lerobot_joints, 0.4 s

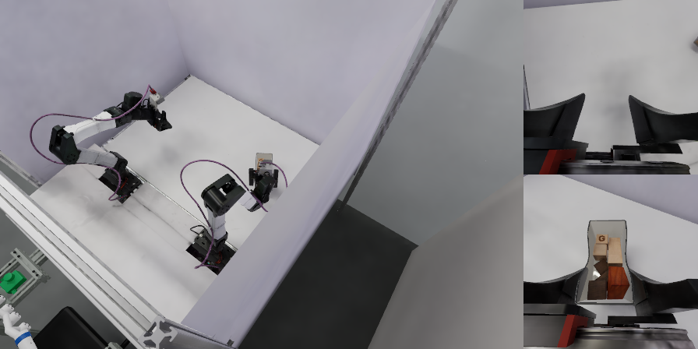R joints -11 100 30 46 -43 -15, 397 -272 78, 79 54 -28, 56 -83 -1, 80. L joints -1 58 41 -17 13 4, 312 266 181, 80 -24 -55, -24 -97 7, 91. Camera -210 -711 1301, 42 31 -85, 59 -81 0
{"right_j1.pos": -11.2, "right_j2.pos": 99.6, "right_j3.pos": 30.4, "right_j4.pos": 46.4, "right_j5.pos": -43.2, "right_j6.pos": -15.1, "right_grip.pos": 88, "left_j1.pos": -1.2, "left_j2.pos": 58.0, "left_j3.pos": 41.4, "left_j4.pos": -17.3, "left_j5.pos": 13.2, "left_j6.pos": 3.7, "left_grip.pos": 100}

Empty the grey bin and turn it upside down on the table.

{"right_j1.pos": -9.3, "right_j2.pos": 90.4, "right_j3.pos": 36.4, "right_j4.pos": 29.6, "right_j5.pos": -47.3, "right_j6.pos": -16.9, "right_grip.pos": 83, "left_j1.pos": -6.5, "left_j2.pos": 55.6, "left_j3.pos": 37.0, "left_j4.pos": -6.0, "left_j5.pos": 17.9, "left_j6.pos": 16.2, "left_grip.pos": 100}
